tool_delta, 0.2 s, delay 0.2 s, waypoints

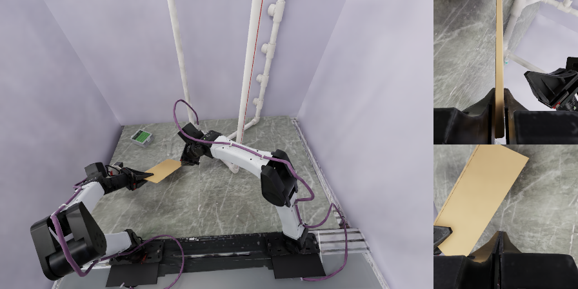R -166 647 426, -48 79 38, 84 54 -5, 0. L -314 672 376, 61 47 64, 12 -85 51, 8. Camera 809, -2 78 63, 100 3 0

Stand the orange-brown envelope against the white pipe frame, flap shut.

R510482494507503502500 L501500500500500500492
